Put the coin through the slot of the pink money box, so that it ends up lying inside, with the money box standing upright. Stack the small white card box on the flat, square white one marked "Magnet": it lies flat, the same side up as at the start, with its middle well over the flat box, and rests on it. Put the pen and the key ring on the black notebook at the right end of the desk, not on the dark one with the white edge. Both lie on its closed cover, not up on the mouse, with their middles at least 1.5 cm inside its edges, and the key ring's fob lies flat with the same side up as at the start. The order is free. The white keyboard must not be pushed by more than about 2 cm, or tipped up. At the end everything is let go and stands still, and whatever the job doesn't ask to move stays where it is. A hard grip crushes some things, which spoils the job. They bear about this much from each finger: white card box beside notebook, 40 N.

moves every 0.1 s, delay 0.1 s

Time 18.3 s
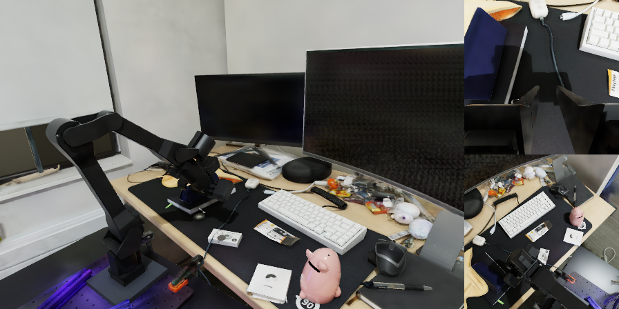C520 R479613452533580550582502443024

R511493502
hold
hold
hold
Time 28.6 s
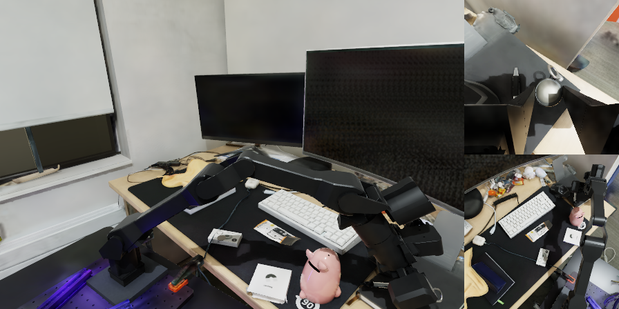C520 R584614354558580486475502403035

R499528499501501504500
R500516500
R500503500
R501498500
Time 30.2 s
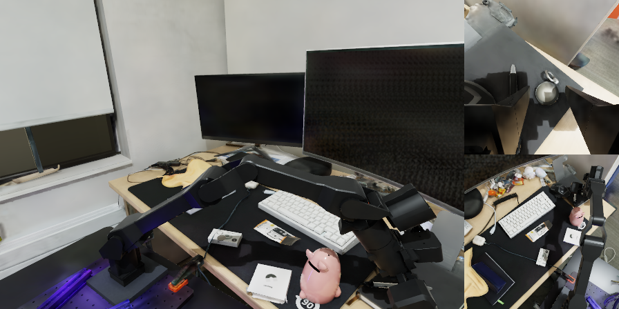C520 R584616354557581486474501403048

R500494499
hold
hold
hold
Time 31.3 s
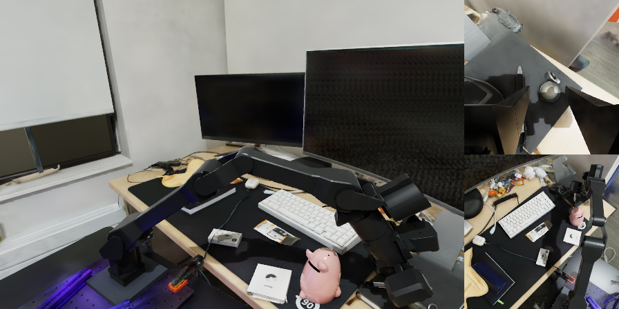C520 R583612358559580487476502403048

R491483525499496499500
R488482528499496498500
R484480532500495498500
R479480535500494498500
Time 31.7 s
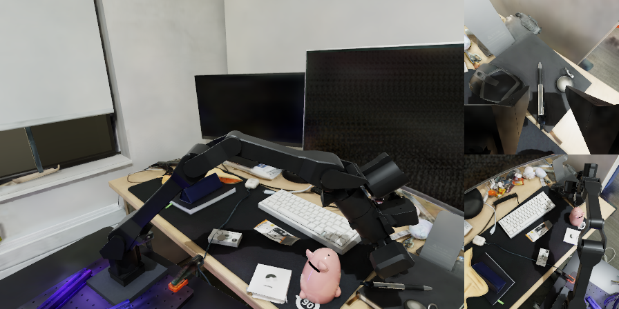C520 R578604369561578490483502402048

R475480538500493497500
R472480539500493497500
R467482539500493497500
R462484538499492497500
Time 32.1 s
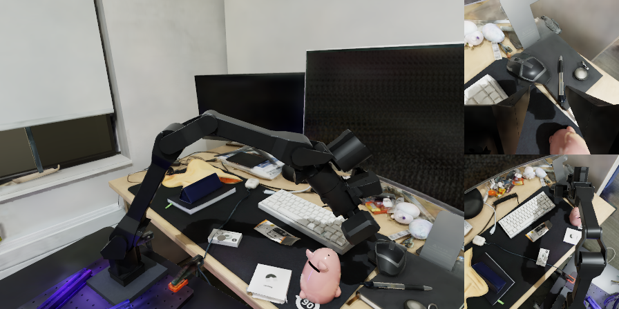C520 R567596385565576497493502400048

R458487538500492497500
R454490537500492497500
R451494534500492497500
R449498532500491497500
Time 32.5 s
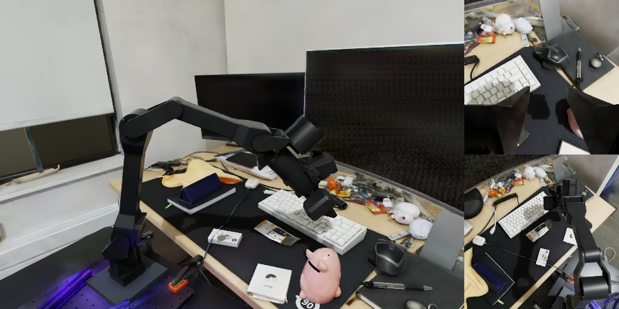C520 R549592400568573504504502400048

R448502528500491497500
R447506525500492497500
R447510522500492497500
R448514519501492497500
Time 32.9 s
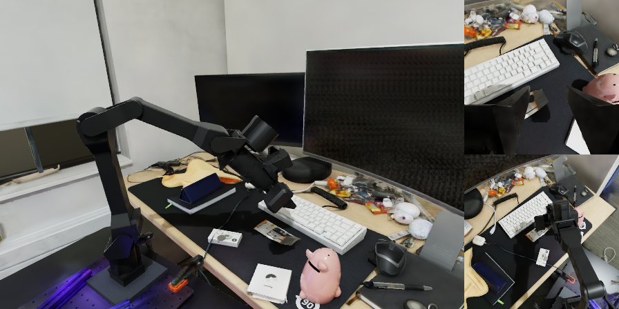C520 R528593410570570513517502401048

R450517516501492497500
R452520513501493498500
R455521511500493498500
R459522508500493497500
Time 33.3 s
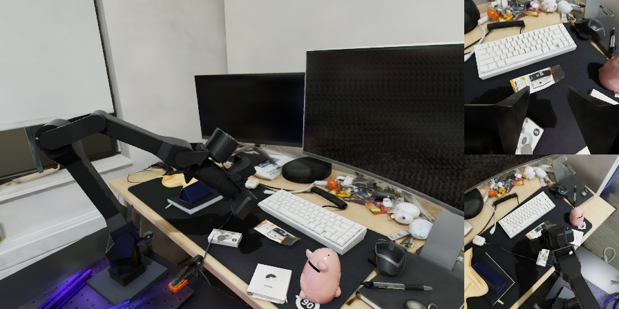C520 R508601416571568521527502404048

R463523506501493497500
R467523504501494498500
R471522504501495498500
R475520502500496499500
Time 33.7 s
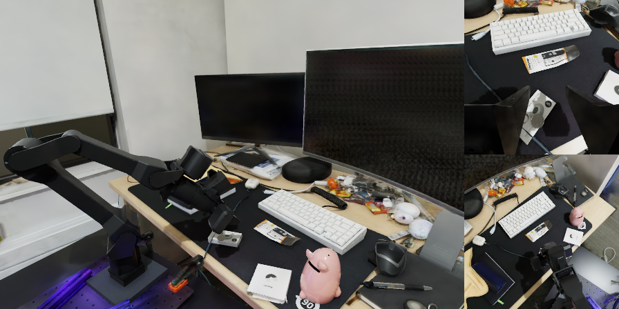C520 R494610418571565528535502406048

R480518502500497499500
R485514501500497499500
R489511500
R494506500
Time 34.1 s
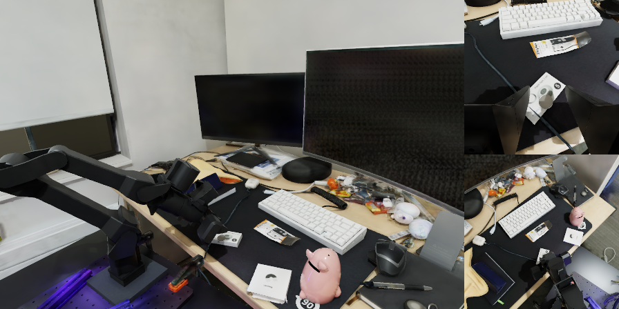C520 R488615418570564531539502408048

R497503500
R500500500
hold
hold
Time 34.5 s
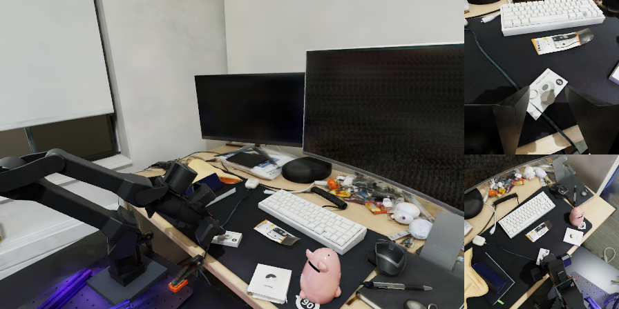C520 R487616418570564531539502408048

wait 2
R500503499501500500483
R500505500501500500483
R500505500500500499493
R500505500500500500508
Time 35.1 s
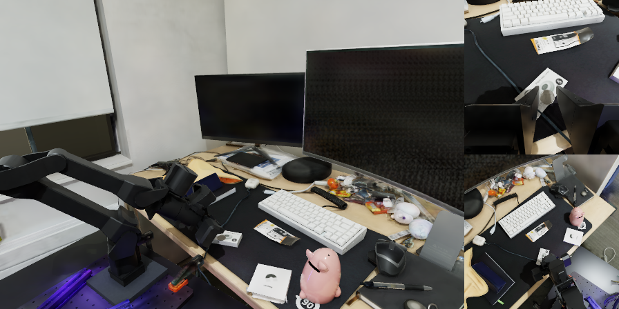C520 R487617418571563532539502408033

R500506499
R500505500
R500504500
R500505500
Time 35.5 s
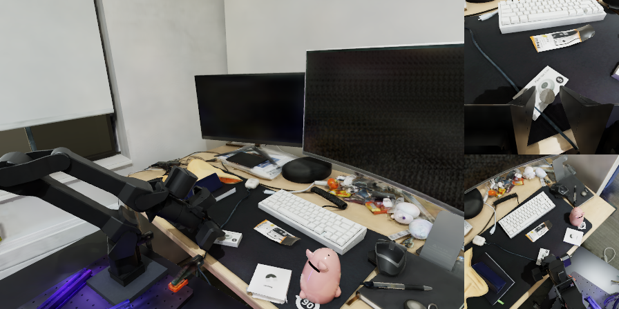C520 R487619418571563531539502408032

R500505500
R500505500
R500505500
R500505500
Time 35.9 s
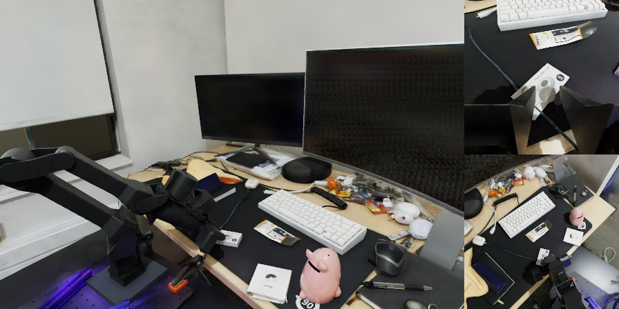C520 R487621418571563531539502408032

R500504500
hold
hold
hold
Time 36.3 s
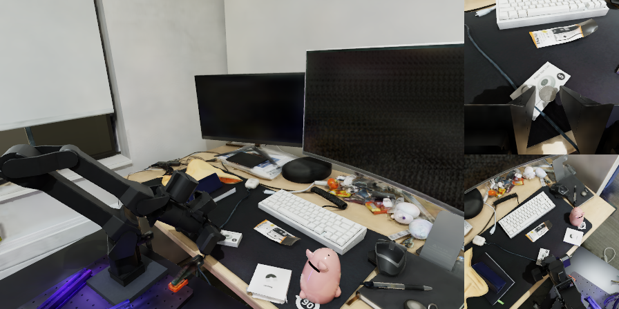C520 R487622418571563531539502408032

hold
R500500500500500499495
R500500500500500499495
R499501500500500500492
R499500500500500500492
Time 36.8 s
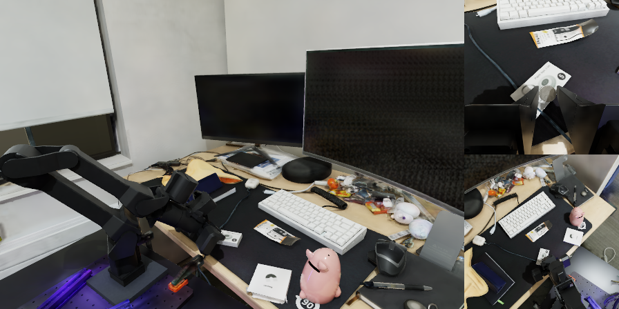C520 R487622418571563532539502408025

R500500500500500500495
R501500500500500500496
R500500500500500500494
R500499500500500500495
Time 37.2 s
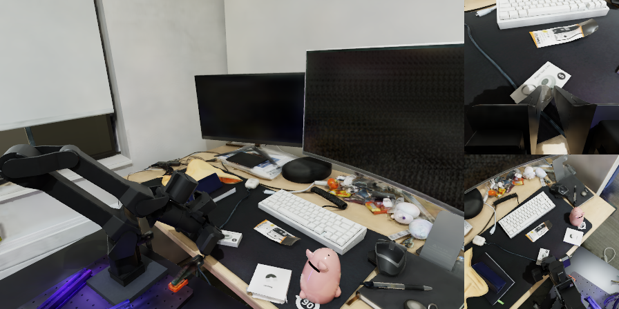C520 R487622418571563531539502408005

R500500500500500500505
hold
hold
hold
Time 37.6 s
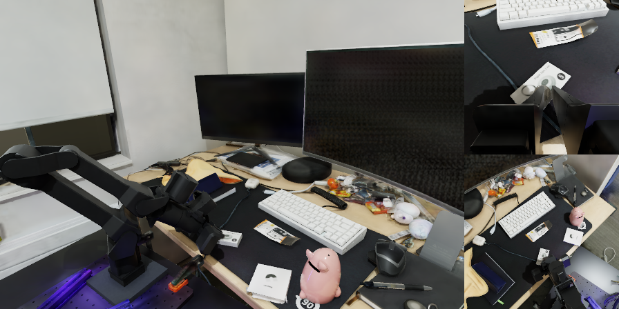C520 R487622418571563531539502408011

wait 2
R500494500
R499488500
R500485500
R500489499
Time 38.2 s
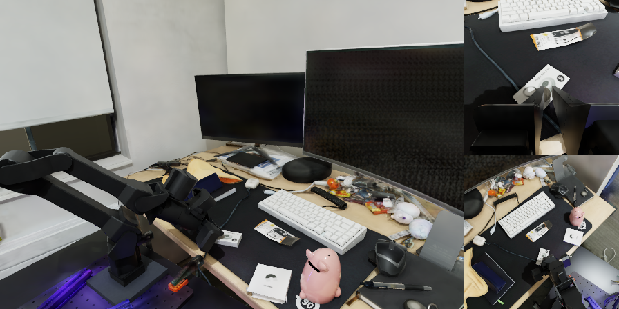C520 R487618418571563532539502408011

R500489499
R500486500
R500484501
R500489500
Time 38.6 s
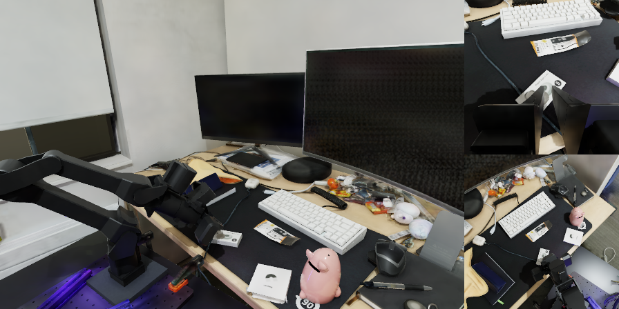C520 R487613418571563532539502408011

R500495500
hold
hold
hold
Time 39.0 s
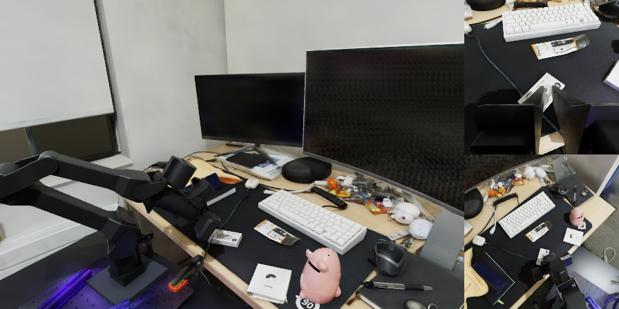C520 R487612418571563532539502408011

hold
hold
R500504501500499500520
R500508503500498500520
R499510504500499500511
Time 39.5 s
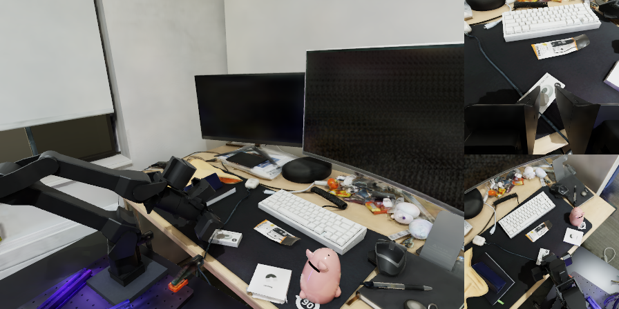C520 R487613418571563532540502408033

R499509503500499500500
R500507502
R500507502499499500500
R499506503
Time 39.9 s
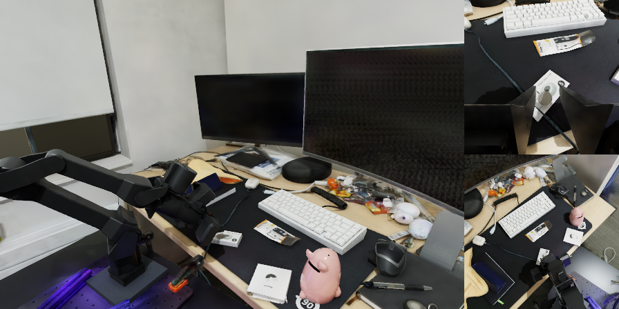C520 R487616420570563533541502409031

R499506501
R499507500
R500506500
R500505500
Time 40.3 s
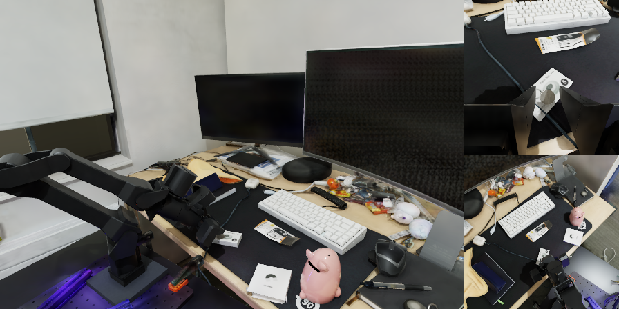C520 R487618420570563533542501409031

R500505500
R500505500
R500505500
R500505499
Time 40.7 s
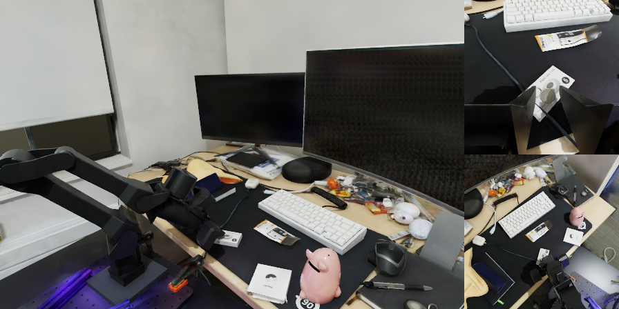C520 R487620420570563533542501409031

R500505499
R500506500
R500506500
R499505500
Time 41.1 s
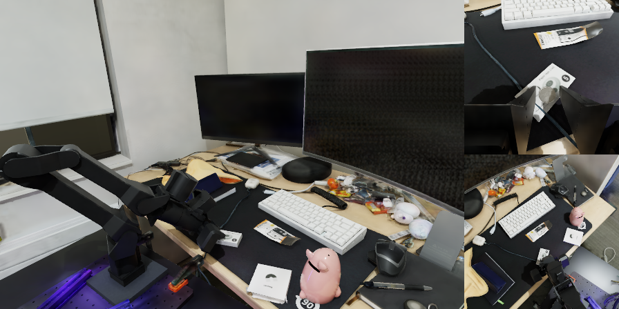C520 R487622420571563533541501409031

R499502500
hold
hold
hold
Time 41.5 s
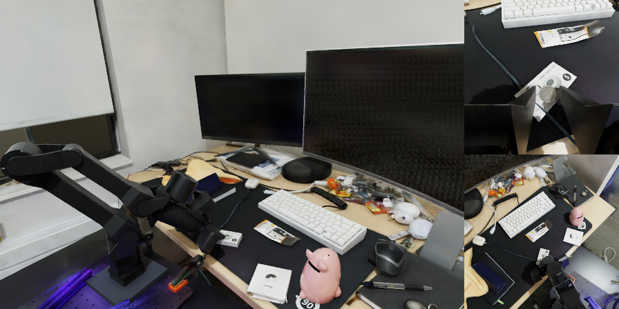C520 R487622420571563533541501409031

R500501500500500501495
R500501500501499501495
R500501500500499500492
R499500500500500500492
R500500500500500500495
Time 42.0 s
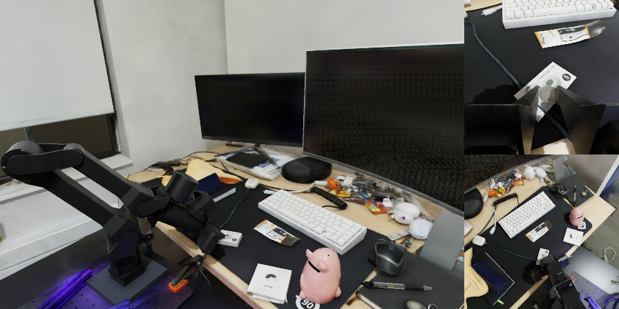C520 R487622420570563534542501409022

R500501500500500500492
R500501500500500500495
R499501500500500500495
R500494500500500500506
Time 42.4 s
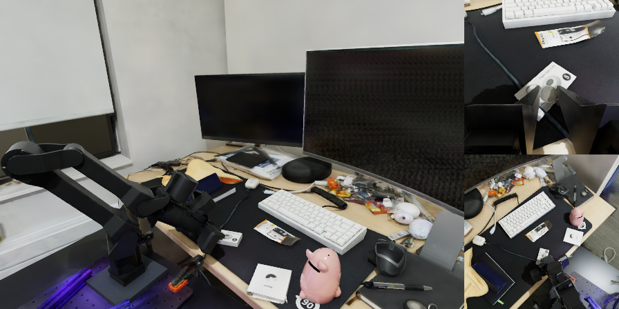C520 R487622420570563534542502409021

R499488500
R501484500
R501487500
R501487501
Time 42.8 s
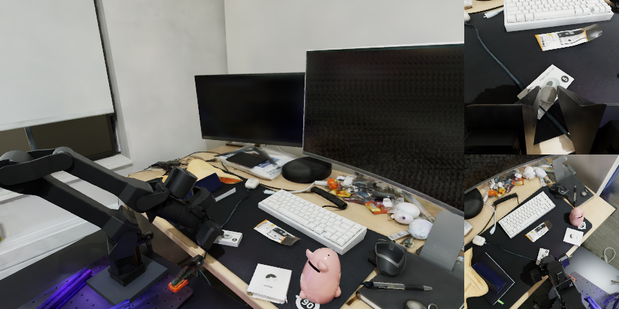C520 R487618420570563533542502409021

R501485500
R500484500
R500487501
R501493501
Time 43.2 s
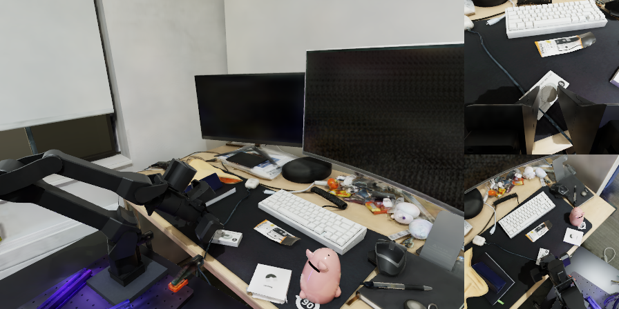C520 R487613420570563533542502409021

R501498500
R501498500
R501498501
R501498501
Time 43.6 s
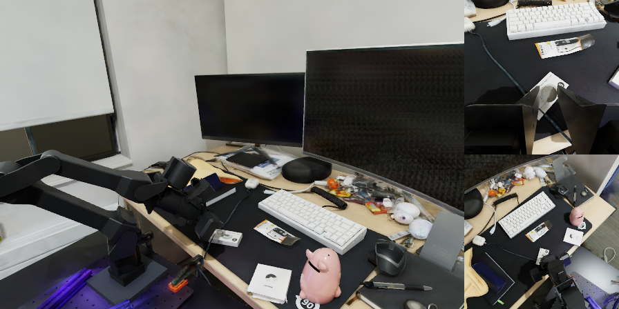C520 R487613420570563533542502409021

R501498501
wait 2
R501499500501501500500
R502499499502502501500
R504498499504504502500
R506497498507507502500
R507497498509509503500
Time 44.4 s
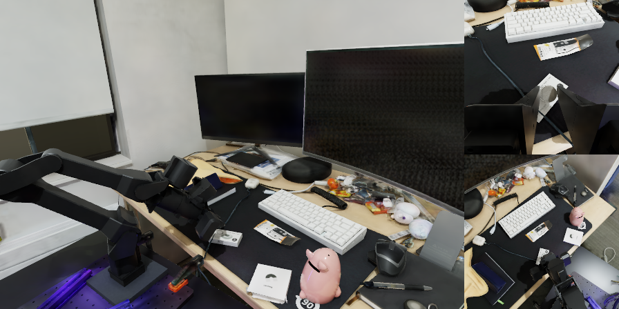C520 R488612419571563533537507407021

R509496497511510504500
R511495496513512504500
R513493495515514504500
R515493494516515505500
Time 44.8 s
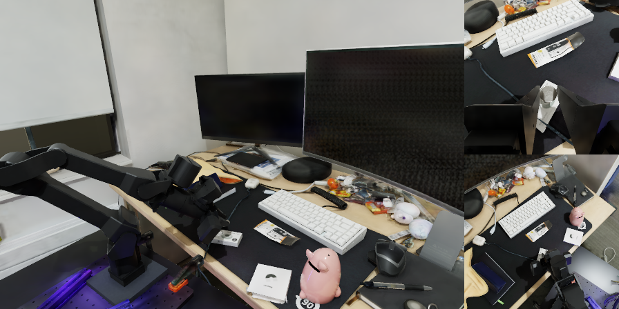C520 R493610418573561531520525405021

R516494493518517505500
R517493492520518505500
R518493491521518505500
R520492489522519505500
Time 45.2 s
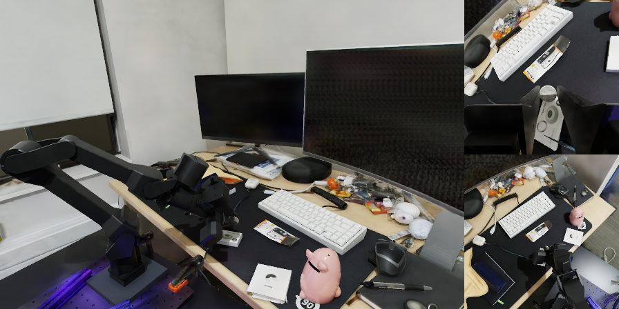C520 R499607415576558528494550414021

R520493488523520505500
R521492486524521505500
R521493484525520505500
R522494482526520505500
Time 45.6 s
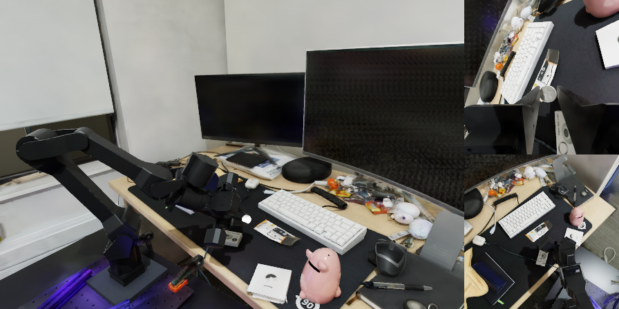C520 R508604409580555524468573439021

R522494481526521504500
R521494480526521504500
R520494479526520503500
R520496476526519503500
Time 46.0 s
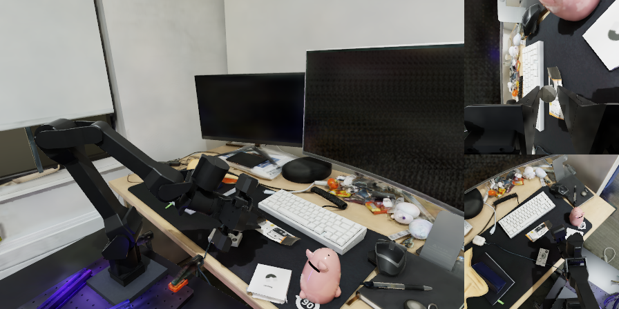C520 R516602401583552520452585480021

R520496476527519502500
R518496475527519502500
R517497475526518502500
R516497474525517501500
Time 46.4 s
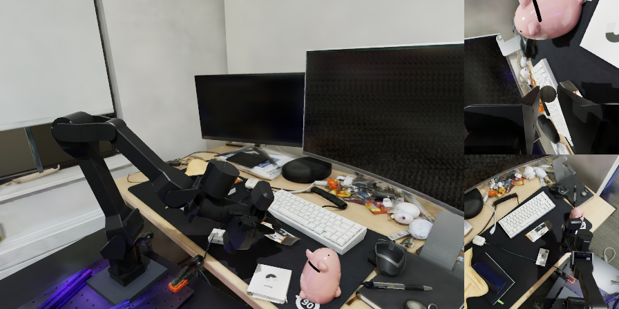C520 R524600391586548515450583525021

R514498475524516500500
R512499475523515500500
R511499475521514500500
R510500476520513500500
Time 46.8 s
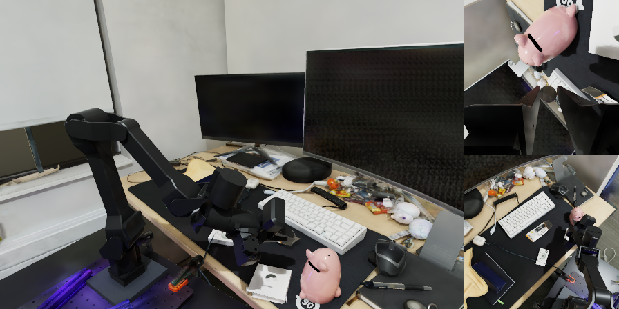C520 R529599381589544510459569560021

R509500478519512499500
R508500479517510499500
R506500481516509499500
R504501484514508499500
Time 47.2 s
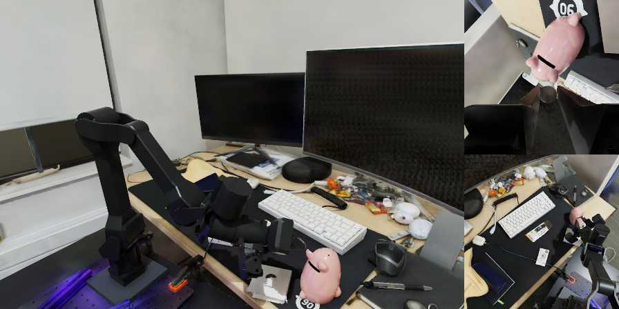C520 R532600372591542507470552580021

R504500486511507499500
R503501489509505500500
R502501492506503500500
R501500496504502499500
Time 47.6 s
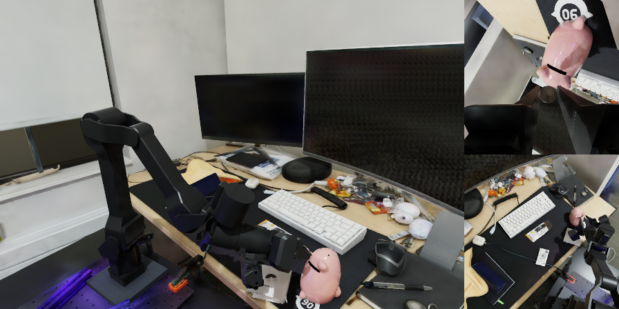C520 R533600368591540505477541588021

R501500498
hold
hold
hold
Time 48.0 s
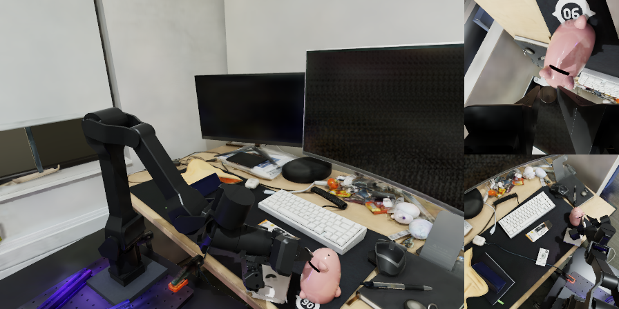C520 R534600367592539505478541589021

hold
R500504501
R501508501501500501500
R502508500
R502507500501499501500
R502505501
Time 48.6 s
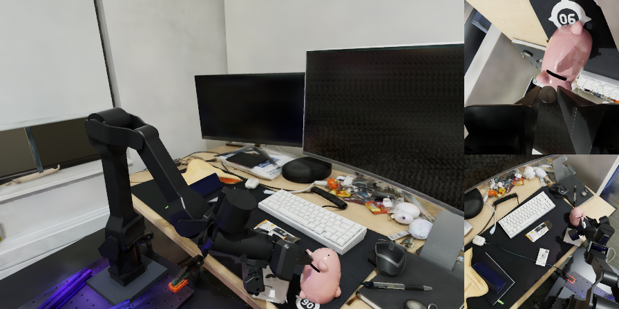C520 R534603367591540505477539589021

R502505501
R502504500
R502504500501500500500
R501505500
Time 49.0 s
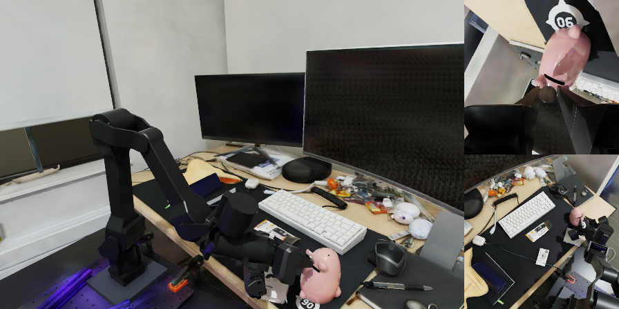C520 R535605368591541506477538589021

R501503500
R501503501
R502504501
R502504501
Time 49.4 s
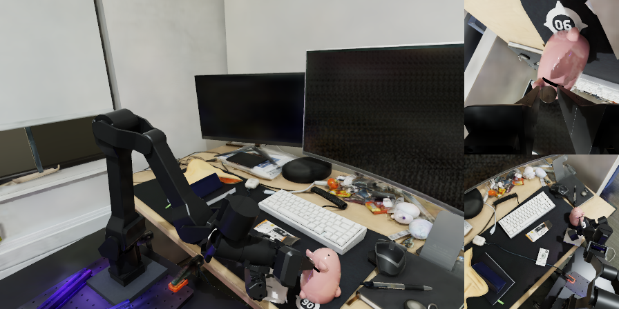C520 R535606368591541507477538590021

R502505501
R502504500
R502504501
R502504501
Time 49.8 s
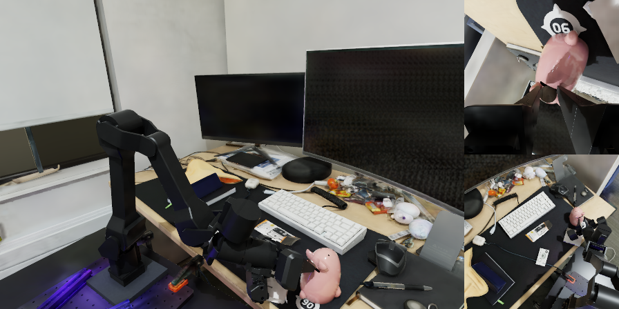C520 R536608368591541507476538590021

R501502501
hold
hold
hold
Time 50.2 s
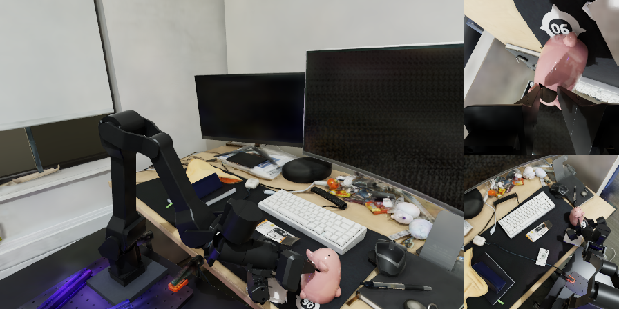C520 R536608368591540507477538590021

R500501499500500501514
R500500499500500500510
R500500500500500500505
R500499500500500500495
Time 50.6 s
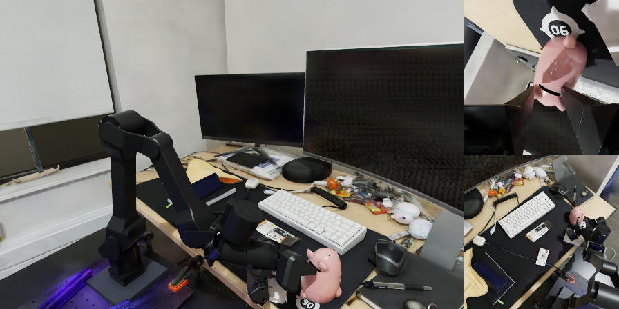C520 R536608368591541507477538590028

hold
hold
hold
hold
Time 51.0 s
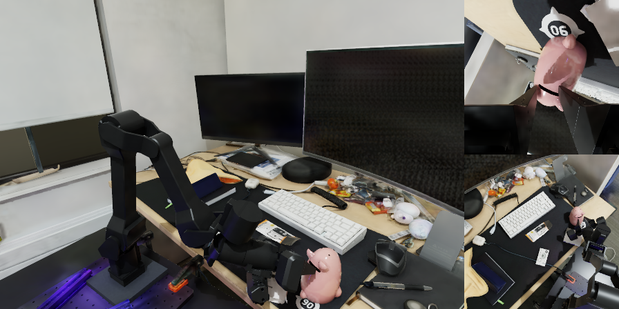C520 R536608368591541507476538590029

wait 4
R498494499500500500539
R496489498500500500539
R496486497500500500525
R497486499
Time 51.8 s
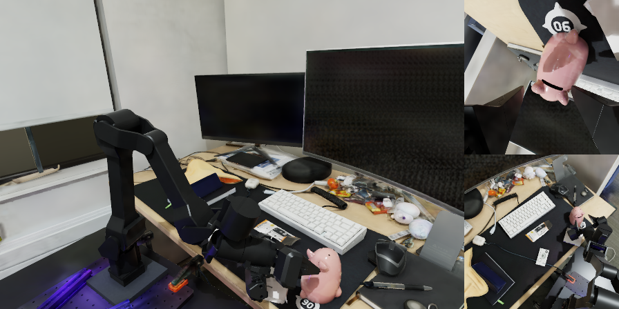C520 R535605367591541506477537590070

R498486500
R498488500
R498487499
R498487499500501500500
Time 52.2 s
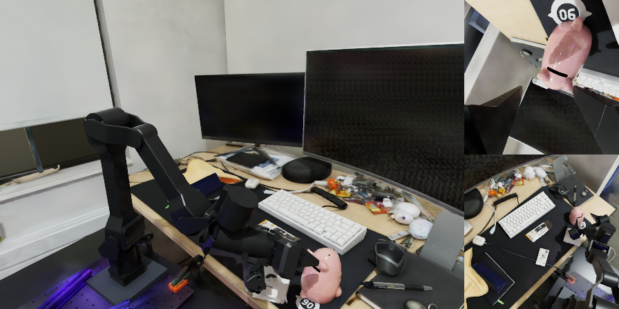C520 R534600367591541507477537590068

R498485498
R498488499
R498488499
R498487499
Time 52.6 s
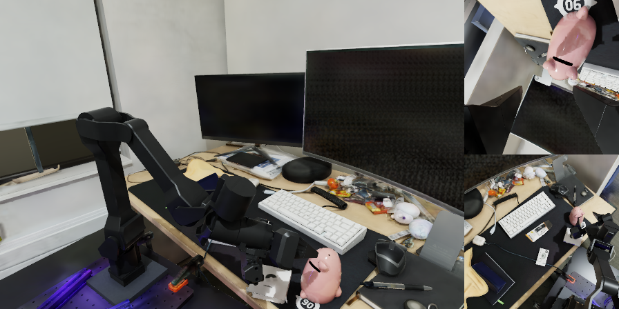C520 R534594367591541506477538590068

R498485499
R498487499
R499493500
hold
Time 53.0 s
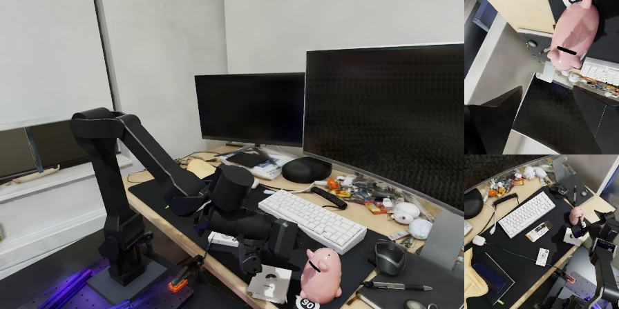C520 R533590366591541506478537590068

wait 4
R500501501
R500504507497498502500
R500508514493496504500
R500512521490493506500
